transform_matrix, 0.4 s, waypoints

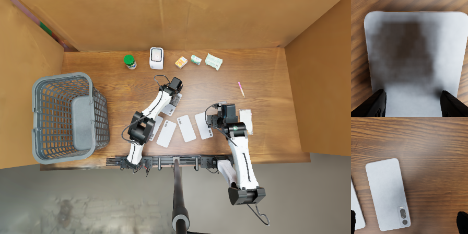R 259 -228 173, 32 3 -95, 9 -100 0, 94. L 401 28 25, 9 -5 -99, -47 -88 0, 51. Camera 141 1 1019, 15 0 -99, 0 -100 0
right matrix: 0.942 0.088 0.322 0.259 0.084 -0.996 0.026 -0.228 0.323 0.002 -0.946 0.173; gripper: 0.094
left matrix: 0.876 -0.473 0.093 0.401 -0.470 -0.881 -0.049 0.028 0.105 0.000 -0.994 0.025; gripper: 0.051

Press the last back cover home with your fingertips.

right matrix: 0.942 0.088 0.323 0.259 0.084 -0.996 0.027 -0.228 0.324 0.002 -0.946 0.173; gripper: 0.095
left matrix: 0.870 -0.467 0.159 0.396 -0.458 -0.884 -0.092 0.028 0.184 0.008 -0.983 0.124; gripper: 0.091
